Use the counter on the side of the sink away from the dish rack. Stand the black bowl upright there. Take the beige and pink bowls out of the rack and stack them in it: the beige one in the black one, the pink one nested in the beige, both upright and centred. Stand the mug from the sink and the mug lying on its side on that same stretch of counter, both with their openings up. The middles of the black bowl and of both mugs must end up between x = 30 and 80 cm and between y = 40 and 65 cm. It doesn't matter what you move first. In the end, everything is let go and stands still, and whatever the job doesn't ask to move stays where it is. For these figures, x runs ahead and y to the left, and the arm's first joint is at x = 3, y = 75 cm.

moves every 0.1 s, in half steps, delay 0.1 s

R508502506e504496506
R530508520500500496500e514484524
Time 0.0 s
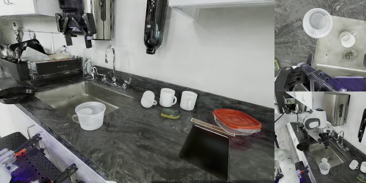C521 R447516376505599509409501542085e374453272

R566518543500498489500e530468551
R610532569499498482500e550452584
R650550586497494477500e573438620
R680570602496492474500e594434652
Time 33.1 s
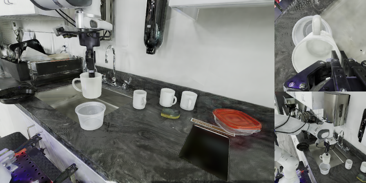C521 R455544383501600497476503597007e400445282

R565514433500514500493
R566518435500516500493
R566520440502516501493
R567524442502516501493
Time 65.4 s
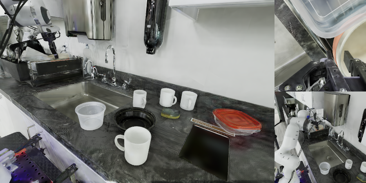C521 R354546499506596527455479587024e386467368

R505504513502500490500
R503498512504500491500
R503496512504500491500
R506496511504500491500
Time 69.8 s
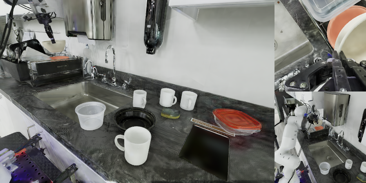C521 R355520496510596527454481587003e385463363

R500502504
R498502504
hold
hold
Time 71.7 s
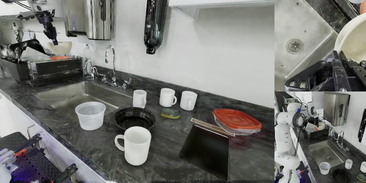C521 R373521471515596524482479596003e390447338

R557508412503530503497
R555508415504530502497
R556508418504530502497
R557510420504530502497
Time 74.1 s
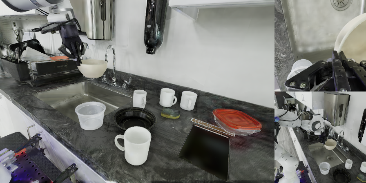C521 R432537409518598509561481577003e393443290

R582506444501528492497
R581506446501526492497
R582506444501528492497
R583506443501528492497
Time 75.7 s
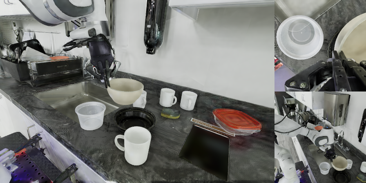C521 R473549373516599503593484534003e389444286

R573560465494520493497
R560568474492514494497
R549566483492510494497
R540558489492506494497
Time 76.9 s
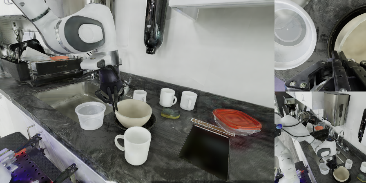C521 R481570367516599500596485523003e398441300

R525516498494500493497
R524514500494500493497
R522510499494500493497
R521508496494500495497
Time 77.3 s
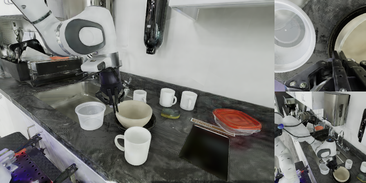C521 R482572367516599501596484523003e399441301

R519506496494500495497
R519506496494500495497
R519506496494500495497
R519506497494500495497
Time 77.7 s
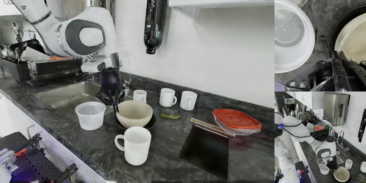C521 R482572367517598500596483524003e400441302

R515504500
R511502500
R507500503
R504500502
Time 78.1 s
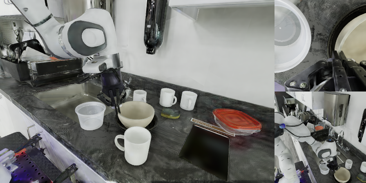C521 R484573367519598499595482524003e400441303

hold
hold
hold
hold
R498500499499500502525
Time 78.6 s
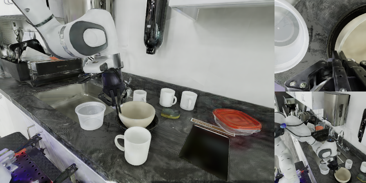C521 R484573367519598498595482524003e401441304

R498500499499500502525
R498500499499500502523
R499496502502500501514
R501472503502500501506
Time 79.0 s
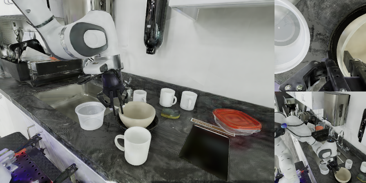C521 R484574366519598497595483524025e401441305

R501450503
R497418501
R492392503
R486374502
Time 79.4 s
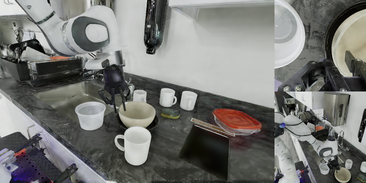C521 R486568366519598496596482523028e399441303

R483368503505498502500
R479382502505496502500
R479400502505496504500
R477438503505496504500
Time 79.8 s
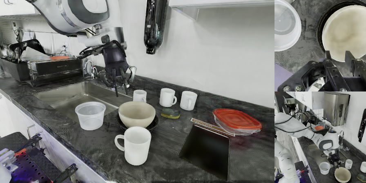C521 R487551366521598496596481522028e393442294

R479466504504496506500
R481486504504496506500
R481494504504496506500
R482494505504494506500
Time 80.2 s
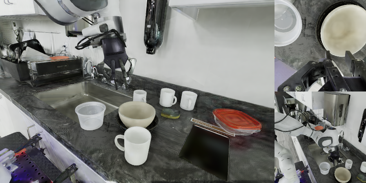C521 R486546366521598496596480522028e390443291

R482494505504494506500
R485494504503496503500
R490494502
R494496499
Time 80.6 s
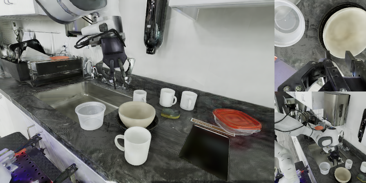C521 R485545367519598497595482524028e390443290

hold
hold
R499504497
R499506497
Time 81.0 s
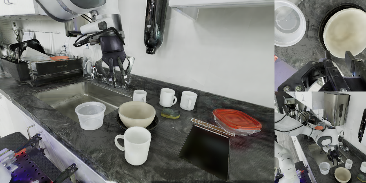C521 R484544367519598498595482524028e389443289

R498506499
R500504500
hold
hold
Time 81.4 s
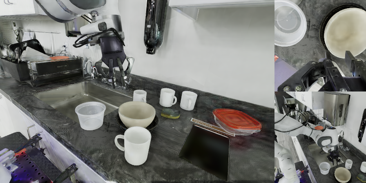C521 R484545367519598498595482524028e389443289

hold
R500496515500496500500e506498505
R495486555499484497500e517494516
R483470613498464495500e532490536
R463452685497444492500e547486562
R431442752496426489500e558482596
R446460704495444491500e549484592
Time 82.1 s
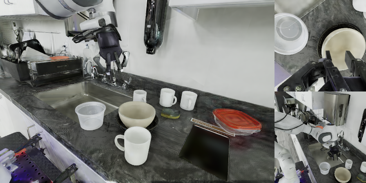C521 R476539387522598504586479546028e393443292

R408462735495434491500e545486616
R353462765493418490500e536490636
R381470714495436491500e526494614
R316470742497424492500e514500631
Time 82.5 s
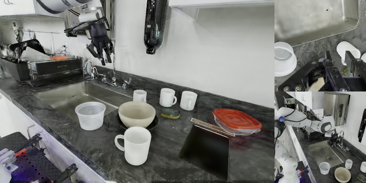C521 R460532416523597511566476571028e398441301

R374486665496448494500e507502602
R300482693498430495500e494508618
R223480703498416495500e477514630
R273486661499432497500e480514609
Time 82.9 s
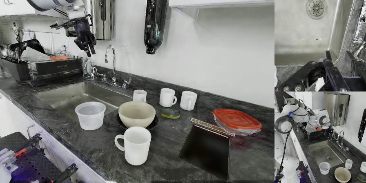C521 R432528443521596519536474589028e398441314

R223494650499428497500e467520614
R208500624498426499500e459526611
R281502593498444499500e466522590
R274504574497446501500e460526585
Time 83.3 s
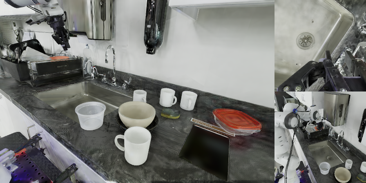C521 R388525462514595527499472596028e393443326

R303506554497452501500e458526573
R341506543497462501500e462522562
R402508533498478499500e473518547
R459510528496490498500
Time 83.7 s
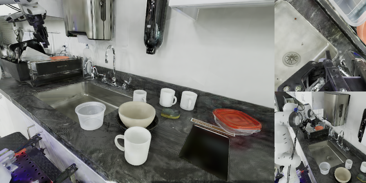C521 R358524467506595531477472593028e389445333

R494510524
R504510519
R500510515
R496510514
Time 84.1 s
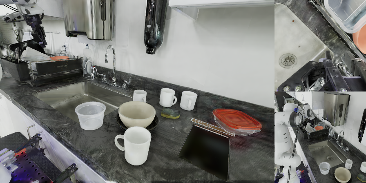C521 R356524468506595531474472592028e387446335

R494510513
R495508511
R498504505
hold
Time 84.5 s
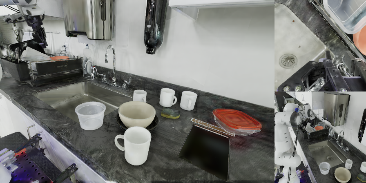C521 R355526470506595529474473593028e387446337

hold
R500498496
R500498496
R500498496
R500500496
R500500496
R500498496
R502500496
R502500496
R503500497
R500508515500500500492
R495518535498500499492
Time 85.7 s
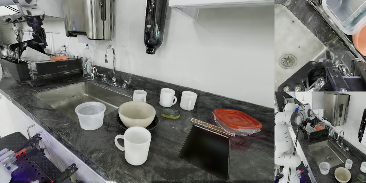C521 R355526470506596529474473593027e386447339

R489530563496500500494
R483542587
R482544595494498499500
R480550603495498498500
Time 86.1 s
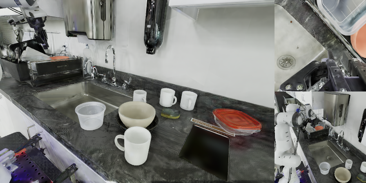C521 R354528475506596528474475593020e385449343

R479550607495498498500
R479544600495498498500
R482550595
R483554591496500500500
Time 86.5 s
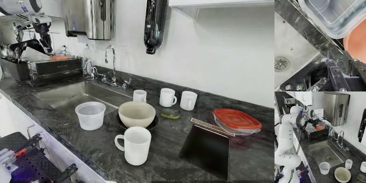C521 R352535487506597525473478594020e382457355

R486542570
R490548557
R493548545
R494548537
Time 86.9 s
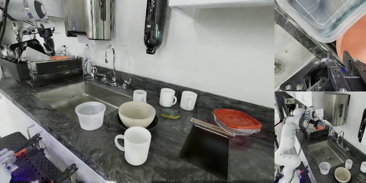C521 R352542495506597523474480594020e380465364

R493536530
R493532530
R492530527
R494528528
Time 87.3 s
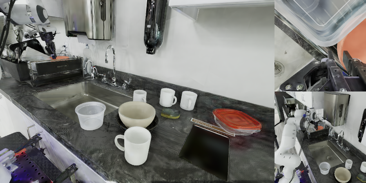C521 R352547496507597521474481595020e379468366

R494528528
R493528530
R494532528
R495538526
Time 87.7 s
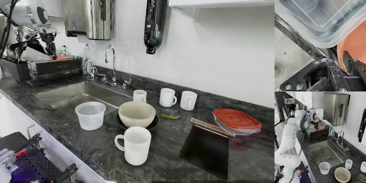C521 R352548497506597521474481595020e379469367

R498538525
R501534522
R502528521
R504524519
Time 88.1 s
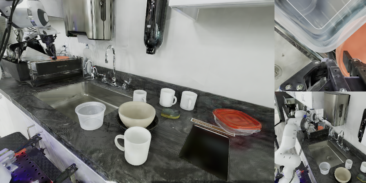C521 R350550498506597522474480594020e379470368

R505520518
R505518518
R506514516
R503508512
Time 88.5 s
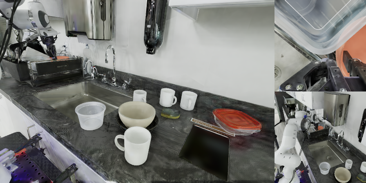C521 R351553499506597522474480594020e379471369

R502502510
R500498504
R499494502
R499494502
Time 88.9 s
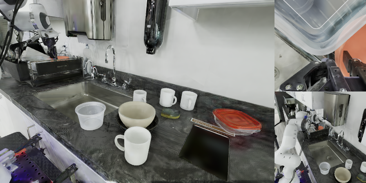C521 R351554500505597523474480594020e379472370

R497494501
R498496499
hold
hold
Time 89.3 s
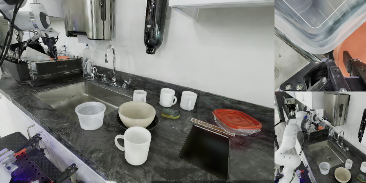C521 R351553500506597523473479594020e379472370

hold
hold
hold
hold
hold
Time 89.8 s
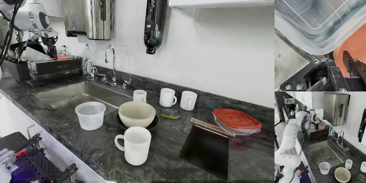C521 R351553500506597523473479594020e378472370

hold
R501500498500500500480
R501500498500500500480
R499500497500500500482
R499500497500500500492
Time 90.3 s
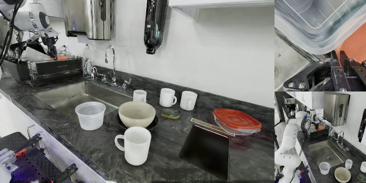C521 R351553500506597523473479594006e378472370

hold
hold
R505486504
R509474510
R509436510
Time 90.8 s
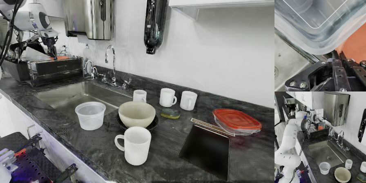C521 R351553501506597523473479594003e378472370

R508400508
R508368492
R507350479
R508364467
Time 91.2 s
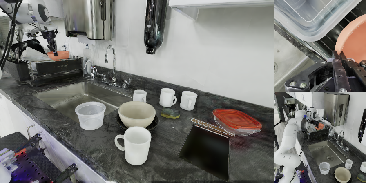C521 R352540502507597525474477594003e379470369

R508386458494498499497
R505432465493496501497
R501468474493496501497
R498492484493496501497
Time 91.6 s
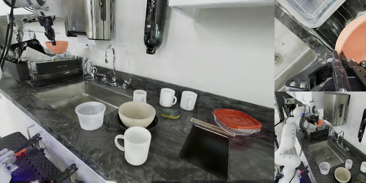C521 R353523498507596526474477594003e380466365

R497502488493496501497
R497502488493496501497
R496502489493496501497
R495500491
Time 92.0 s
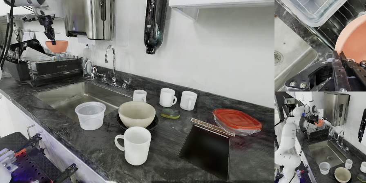C521 R354523497507597524473478594003e380465364

R493498497
R496496500
R497496503
R498498504
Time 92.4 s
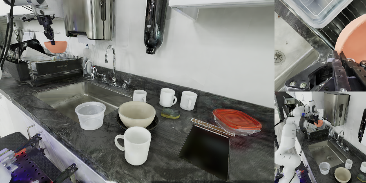C521 R353523496507597523472480594003e380465364

R500500504
R500502504
R498504504
R498504504
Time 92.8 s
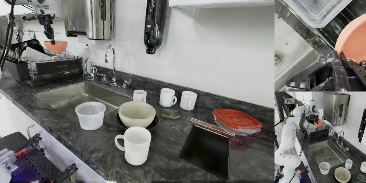C521 R353523496506597522472480594003e380465365

R499502502
R499500502
hold
hold
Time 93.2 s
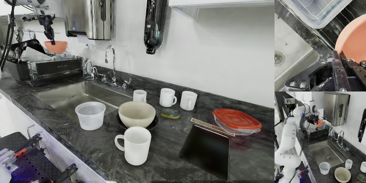C521 R353523497506597522472480594003e380466365

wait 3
R512500477500508500497
R527500455500514500497
R543502429500520500497
R554498408502524501497
R561496398504526500497
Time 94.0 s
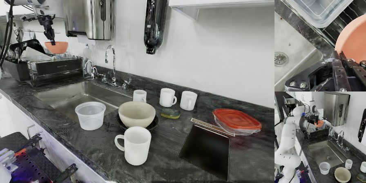C521 R355524493507598521477481596003e381463362

R564496391504526500497
R568500386504526500497
R569504389505526498497
R571508389505526498497
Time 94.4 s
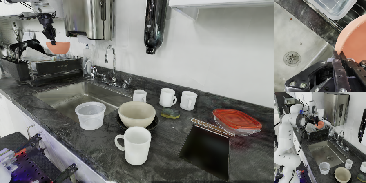C521 R363522481508598519490482598003e385454351

R573508390507526499497
R571510394508526497497
R575510396508526497497
R575510396508526497497
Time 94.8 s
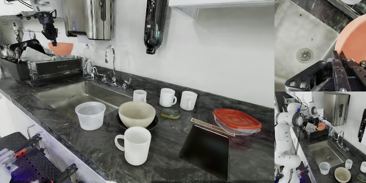C521 R371523470510598517501483598003e388448341

R574510397507524499497
R575512400507524499497
R577512401509526500497
R577514405509526500497
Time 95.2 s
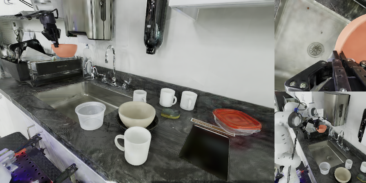C521 R381523458512598515513483598003e392444330

R576514407509524500497
R578516408509524500497
R575516411510524498497
R577518412508524497497
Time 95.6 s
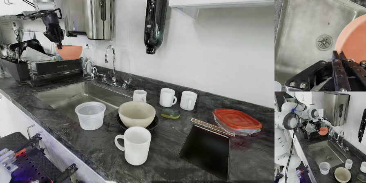C521 R391524448514598514525483595003e395442320

R577518412508524497497
R577520416509524500497
R577520416509524500497
R579520417509524500497
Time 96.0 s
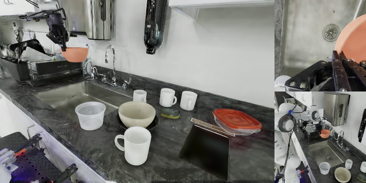C521 R404526436515598512537483591003e398441310

R575520420509524500497
R575522420510524498497
R575522420510524498497
R573522421510522498497
